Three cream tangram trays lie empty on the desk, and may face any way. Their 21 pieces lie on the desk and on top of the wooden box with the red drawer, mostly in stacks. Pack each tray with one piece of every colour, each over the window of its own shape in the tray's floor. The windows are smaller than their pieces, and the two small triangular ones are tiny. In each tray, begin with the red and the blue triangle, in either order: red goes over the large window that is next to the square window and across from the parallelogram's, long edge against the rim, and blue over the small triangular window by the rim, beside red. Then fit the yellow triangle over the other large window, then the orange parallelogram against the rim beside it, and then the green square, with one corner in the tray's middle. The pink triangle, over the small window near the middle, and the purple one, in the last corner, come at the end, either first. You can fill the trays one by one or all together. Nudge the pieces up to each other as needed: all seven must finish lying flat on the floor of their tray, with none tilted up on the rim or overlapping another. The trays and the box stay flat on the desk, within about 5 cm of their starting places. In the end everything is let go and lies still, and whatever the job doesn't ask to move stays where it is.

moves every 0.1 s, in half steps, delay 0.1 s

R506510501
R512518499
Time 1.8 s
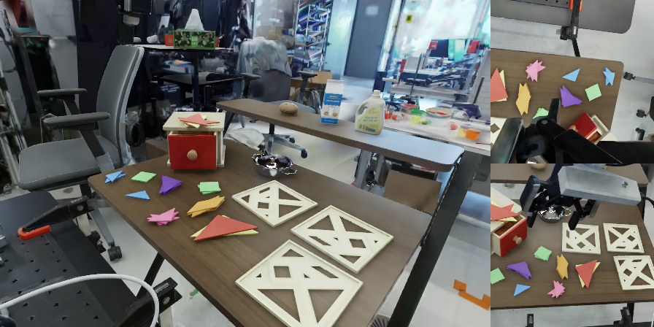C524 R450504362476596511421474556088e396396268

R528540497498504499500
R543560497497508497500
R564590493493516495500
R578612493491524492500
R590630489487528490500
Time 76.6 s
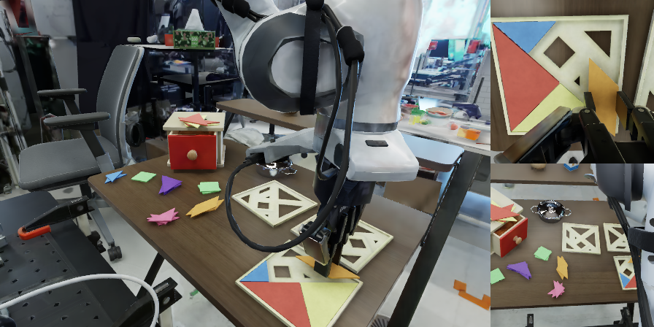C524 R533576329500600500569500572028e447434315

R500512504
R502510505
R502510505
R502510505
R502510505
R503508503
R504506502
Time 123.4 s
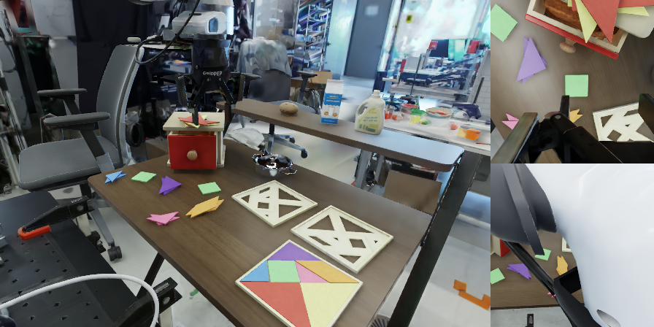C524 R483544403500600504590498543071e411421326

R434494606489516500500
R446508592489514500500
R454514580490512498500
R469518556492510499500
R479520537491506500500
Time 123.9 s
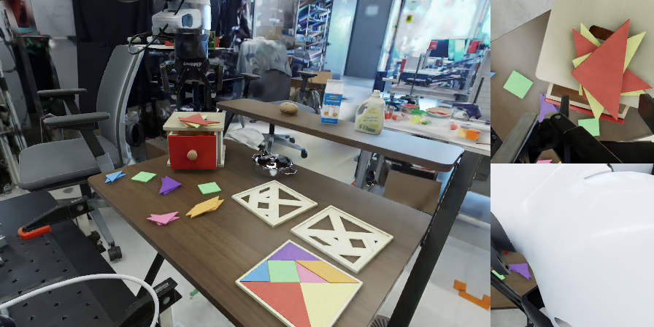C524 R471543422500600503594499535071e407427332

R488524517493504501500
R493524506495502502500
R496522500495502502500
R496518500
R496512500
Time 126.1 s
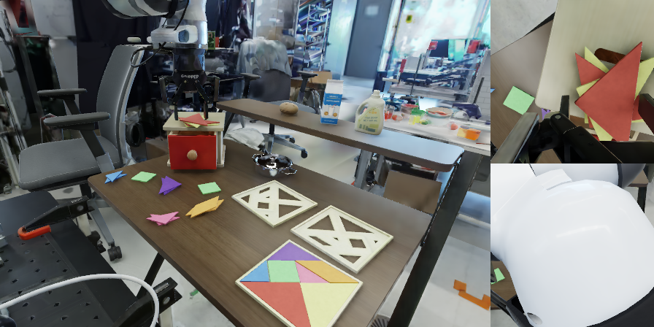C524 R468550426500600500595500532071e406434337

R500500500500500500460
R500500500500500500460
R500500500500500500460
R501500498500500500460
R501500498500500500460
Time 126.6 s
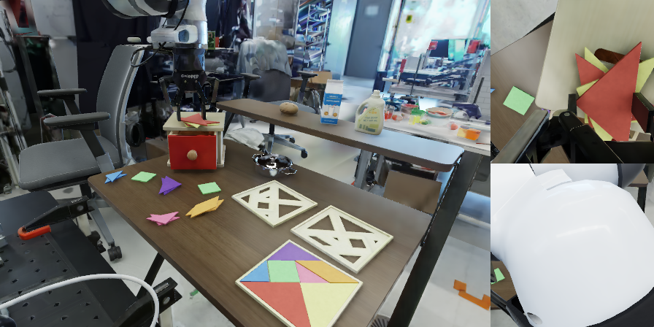C524 R468550426500600500595500532059e407433337

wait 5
R500490500
R500478500
R517464486500498500490
R532452472500496500490
R564454445500490500490
R585458421500486500490
R603476399499482502490
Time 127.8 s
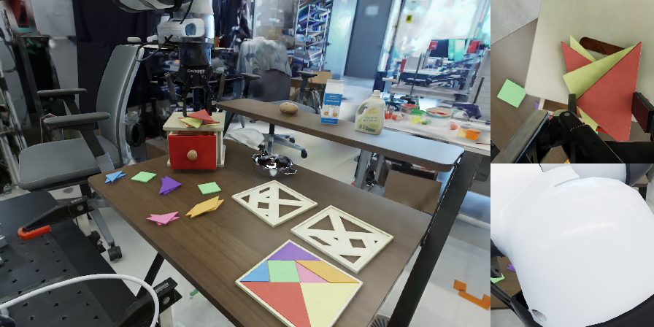C524 R474547424500600501594500533058e409432336

R609490386497482501490
R606506383497480501490
R603518386498480499490
R598528390501480498490
R600536397502480496490
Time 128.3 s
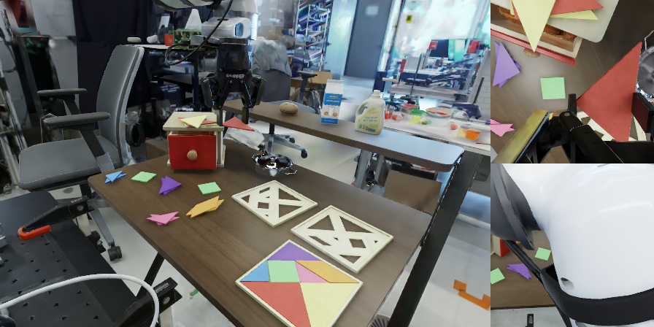C524 R497548405499600499591502540058e419431332

R601542405503478497490
R603548410503478497490
R606552413503480497490
R609556417503480497490
R613554421504480495490
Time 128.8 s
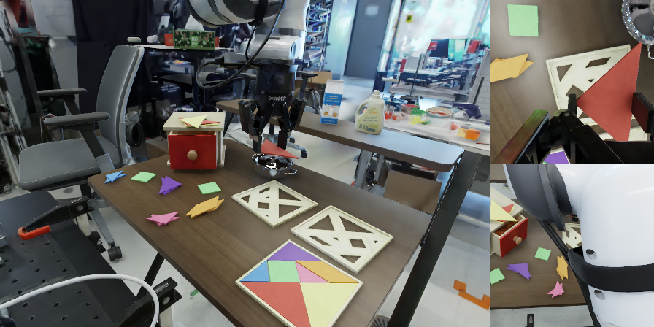C524 R517555384498600498587503549058e430433328

R618554425504480495490
R620554426502480495490
R624554428502480495490
R615554437502480495490
R606552444502478495490
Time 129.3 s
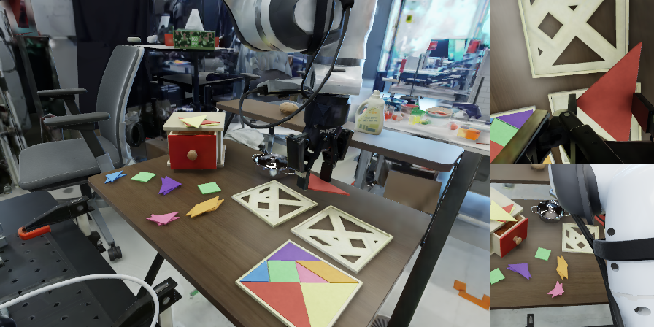C524 R537564366497600499582503557058e443441325

R585548461502480495490
R569546473502482495490
R548538490502486496490
R531530503502488496490
R522526510502490496490
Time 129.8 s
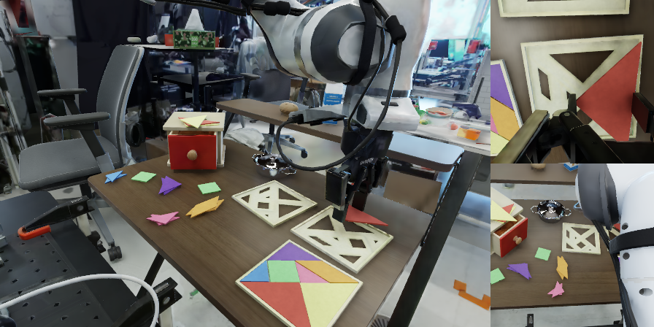C524 R550573357498600499578502563058e452450321

R514522513502492496490
R512518512502492496490
R511514509502494496490
R513508506502494496490
R513504506502494495490
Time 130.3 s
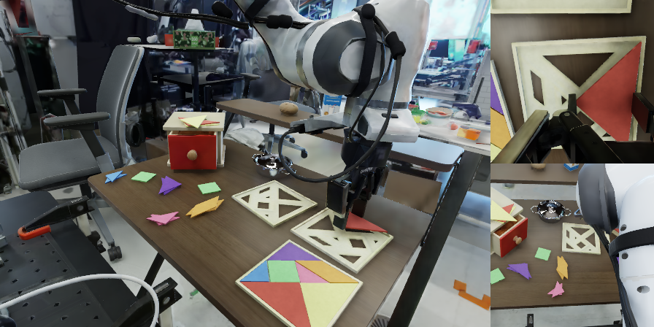C524 R550576357498600499577502564058e454454321

R513502506502494495490
R511502505502494495490
R511502505502494495490
R511502505
R507502503
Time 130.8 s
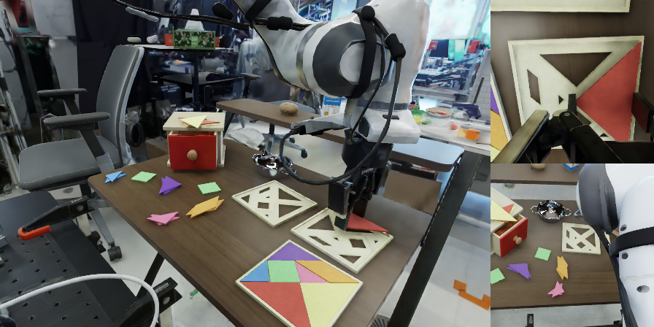C524 R551577358499600500576501565058e454454321

R504502502
hold
hold
hold
hold
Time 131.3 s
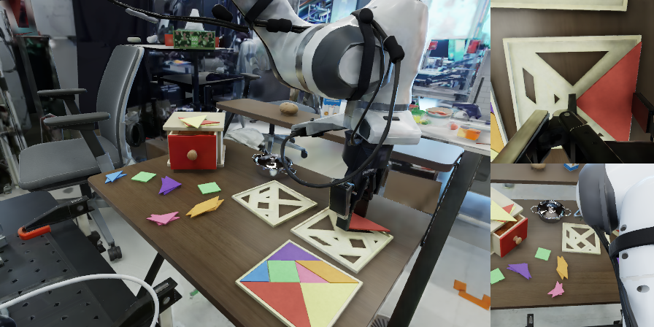C524 R552577358500600500575500566058e454455321

R501504498
R503510499499498502490
R503512499
R502514501
R502510501
R502506501
hold
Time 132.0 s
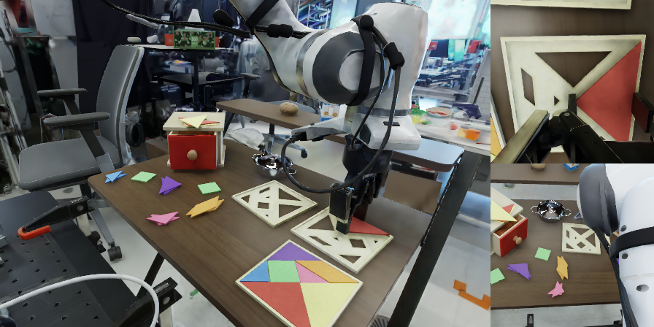C524 R552579358500600500575500567058e454456321

hold
hold
hold
hold
hold
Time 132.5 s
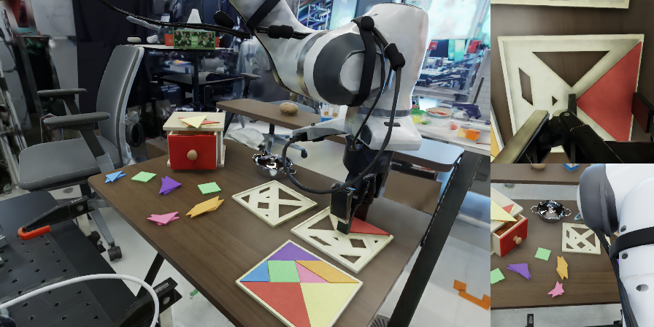C524 R553579358500600500575500567058e455456321

hold
R496500498
R496500498499500502514
R496500498499500502506
R496500498500500500506
hold
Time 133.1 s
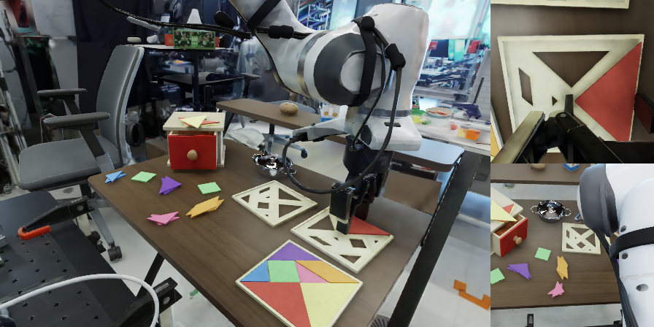C524 R553579358500600500575500567064e455456321

hold
hold
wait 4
R498498499500500500486
R498498499500500500486
R498498499500500500489
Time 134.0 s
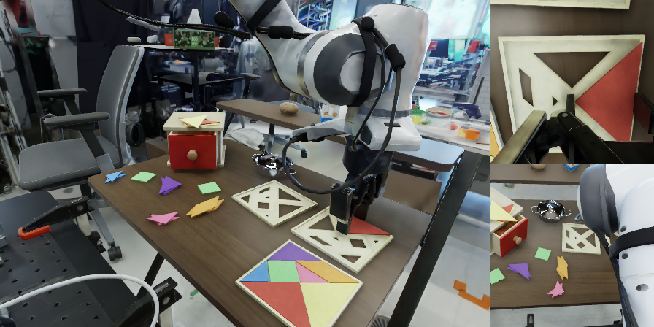C524 R553579358500600500574500567056e455457321

hold
R496500498
R496500498
R496500498
R496500498
R496500498
R496500498
R496500498
R496500498
R496500498
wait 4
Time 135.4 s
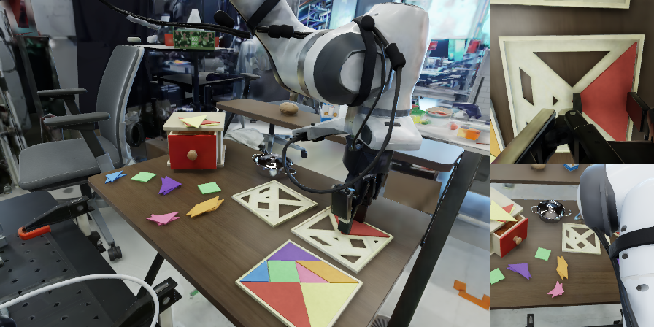C524 R552579358499600500575500567050e455456321

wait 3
R499490502
R499478502
R482462507500488500500
R466446513500474500500
R427446527499454497500
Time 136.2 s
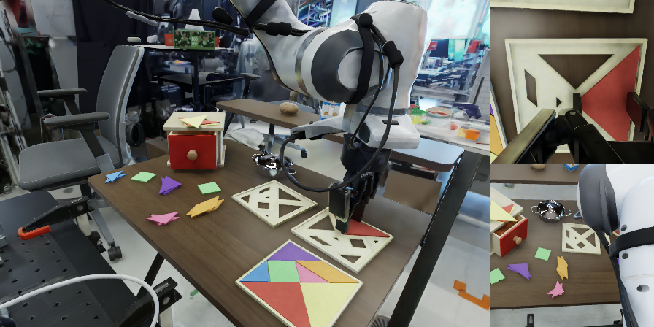C524 R551578358499600500573501569050e453454322

R394452537499438497500
R365466543499426497500
R348476542499422497500
R344480541501420498500
R347480535502420496500
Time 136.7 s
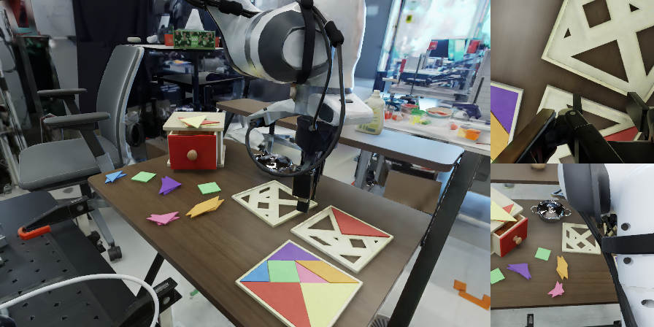C524 R529574368498600500539501592050e444441324

R352478533502418496500
R355476532502418496500
R358476536502420495500
R361476537502420495500
R364478541502420495500
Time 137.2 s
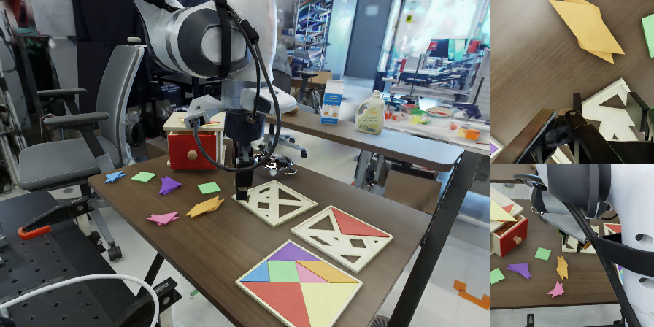C524 R498574377497600499486501599050e433429323

R366478542502420495500
R369480545502420495500
R371480546504420495500
R372482548504422495500
R375482550504422495500
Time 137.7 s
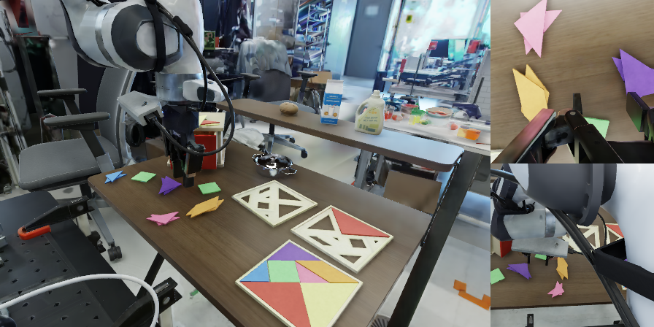C524 R467573385497600498437500578050e423422323

R376484553504422495500
R376484555504422495500
R384486554504422495500
R393488554504422495500
R415492550504432495500
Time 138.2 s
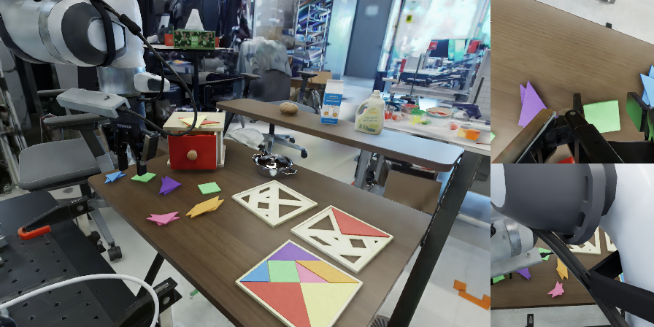C524 R438572394498600498407499535050e415420323

R432496546504442495500
R461504540506458496500
R483512534506472496500
R505522528503484497500
R517532525503494497500
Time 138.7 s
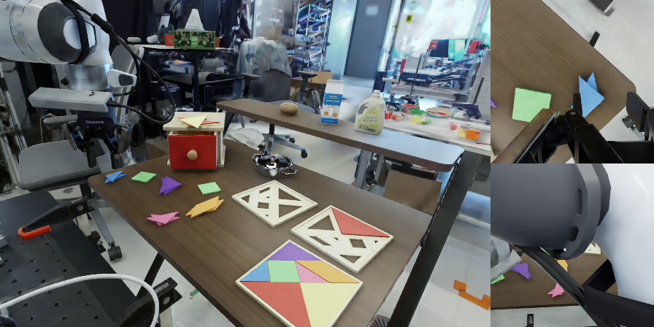C524 R422572398498600498400498503050e411420325

R522534525
R525534528504500495500
R526528531504500495500
R527522534504502495500
R529516534506502496500
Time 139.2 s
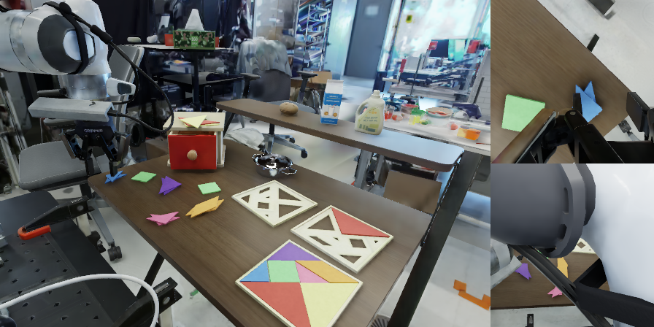C524 R421577396498600497400498500050e411422327

R528510536506502496500
R528508536504502495500
R529508534504502495500
R529508534504502495500
R526508531
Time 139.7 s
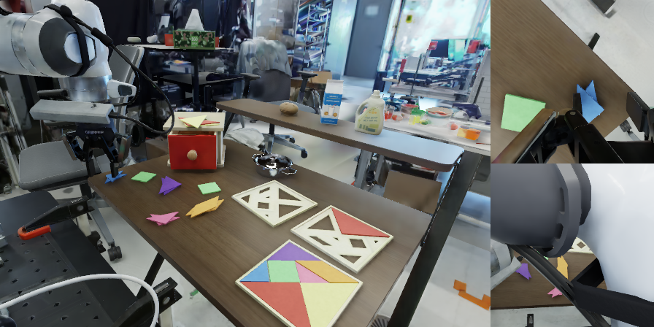C524 R422577397499600498400499500050e411423328

R518508523
R507506514
R499502506
hold
R496496498
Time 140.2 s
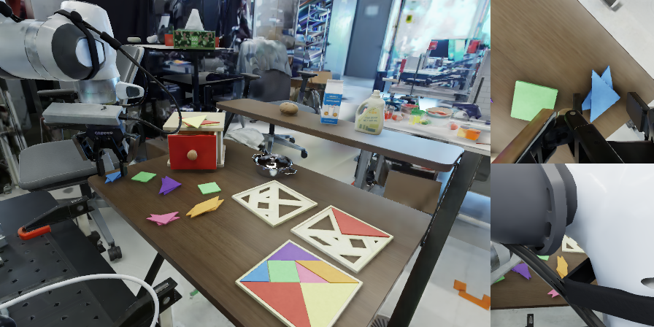C524 R425579401500600500400500500050e412425329

R499496497
R500496496
R502496496
R502496496
R500496496
R500496496
R500496496
R500496496
R500496496
R500496496
R500496496
R500496496
R498496495
R498498495
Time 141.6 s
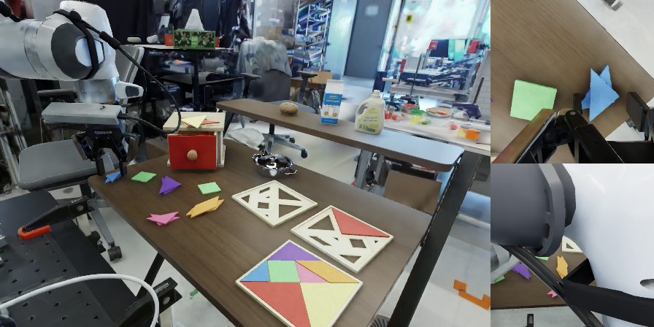C524 R425579401500600500400500501050e412425329

R499498497
hold
hold
hold
hold
R498502499499500502460
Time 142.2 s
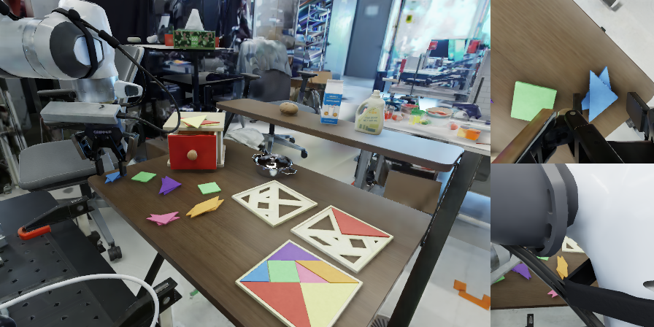C524 R425578401500600500400500501050e412424329

R497502501499500502460
R498502499499500502460
R497502501499500502462
R497502501499500502472
R499506497499500502482
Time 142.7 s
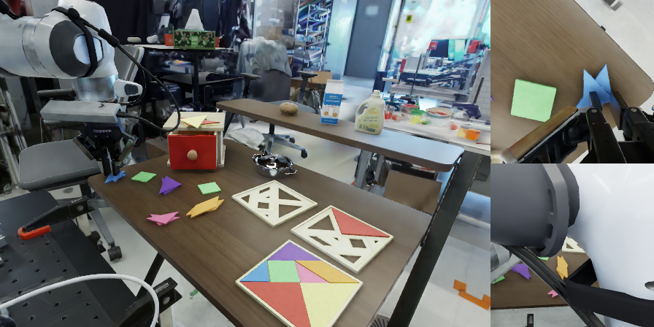C524 R425578401500600500400500501013e412424329

R499506497499500502491
R498506499
R497504501
R497504501
R499504502
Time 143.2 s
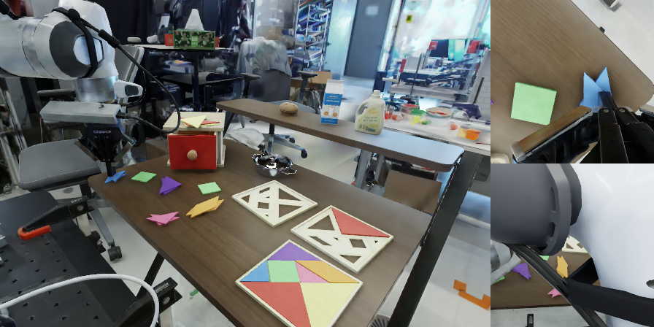C524 R425578400500600500400500501000e412424328

R499504502
R499504502
R499504502
R499492502
R499482502
R519466495500504500500
R541450487500508500500
R581448470500516500500
R612450455498520499500
R638460438498524499500
R649470430498526499500
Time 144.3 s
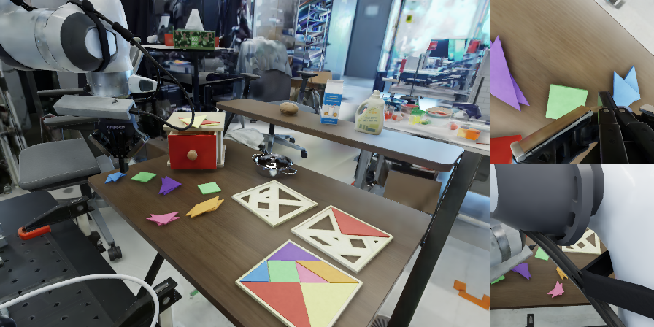C524 R436574398499600500400499508000e416422325

R650476426498526499500
R649478430498526499500
R645478433498524499500
R645478439498524499500
R649478445500524500500
